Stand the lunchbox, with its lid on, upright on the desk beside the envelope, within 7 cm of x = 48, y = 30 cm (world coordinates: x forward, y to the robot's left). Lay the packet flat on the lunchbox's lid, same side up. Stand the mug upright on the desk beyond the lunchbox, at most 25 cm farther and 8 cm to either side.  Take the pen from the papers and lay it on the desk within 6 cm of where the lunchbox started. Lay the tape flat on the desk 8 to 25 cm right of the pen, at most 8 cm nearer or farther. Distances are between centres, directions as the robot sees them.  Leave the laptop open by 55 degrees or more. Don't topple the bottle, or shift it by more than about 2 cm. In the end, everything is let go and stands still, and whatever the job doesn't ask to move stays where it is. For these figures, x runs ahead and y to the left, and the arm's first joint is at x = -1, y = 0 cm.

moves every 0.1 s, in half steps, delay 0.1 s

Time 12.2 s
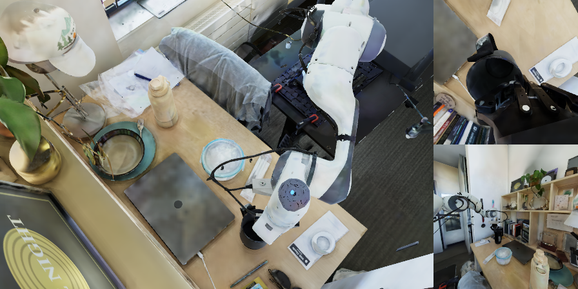C564 R541765309500600503600500499007e584670417

R499524480496494500493
R501522482496494500493
R501516482496494500493
R501510482496494500493
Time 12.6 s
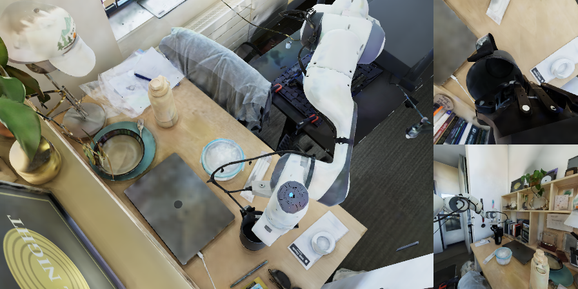C564 R541768309500600503600500499007e583671416

R501504482496494500493
R501502482494494500493
R499502482494494500493
R501502482494494500493
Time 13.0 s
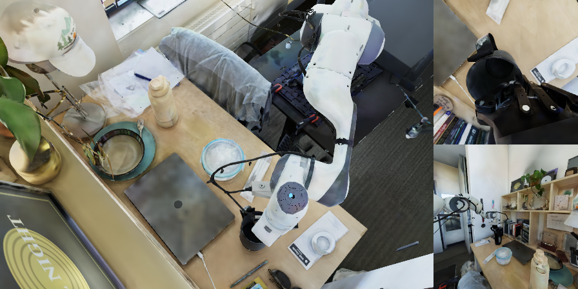C564 R541768309500600502600500499007e583671416

R501504484496494500493
R503504488
R503502492
R502500494
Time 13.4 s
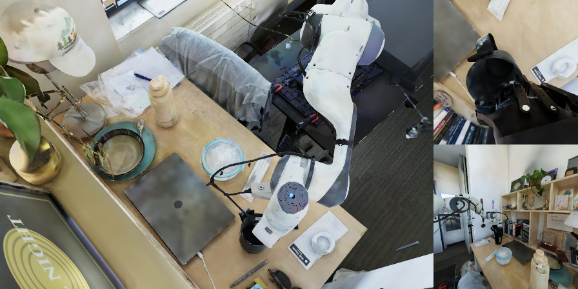C564 R541769307500600501600500502007e583672415

R500500496
hold
hold
hold
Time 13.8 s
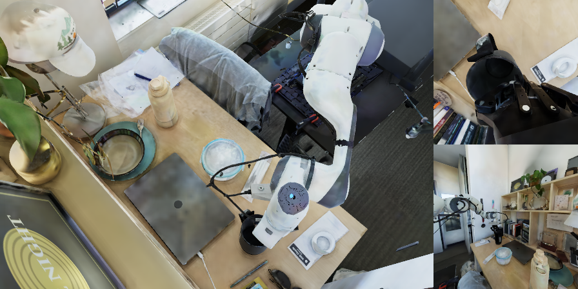C564 R541769307500600500600500502007e583672415

hold
hold
R502500500500502498540
R502500502500502500540
R502452502500500500540
